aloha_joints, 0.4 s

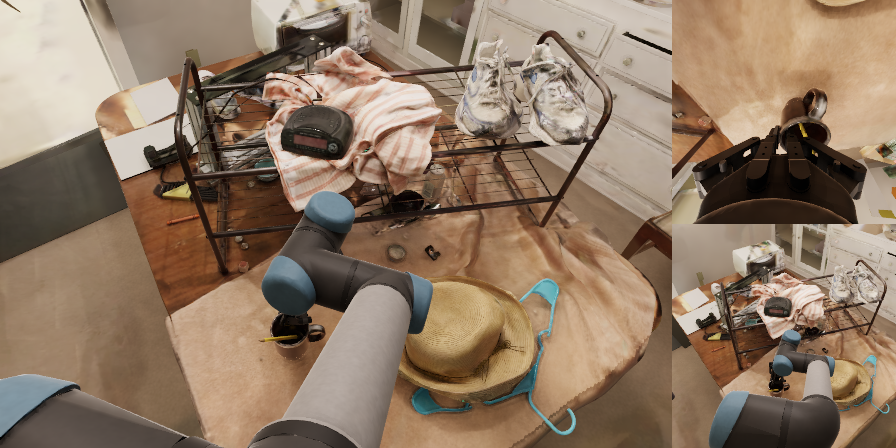R joints -168 -73 108 -112 -75 49, 439 301 110, -26 21 -94, -61 -79 0, 9. Camera 150 8 872, 54 33 -77, 52 -85 0
[-2.924, -1.268, 1.877, -1.957, -1.304, 0.849, 0.11]

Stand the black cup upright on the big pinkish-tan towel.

[-2.924, -1.244, 1.899, -2.001, -1.303, 0.848, 0.00]
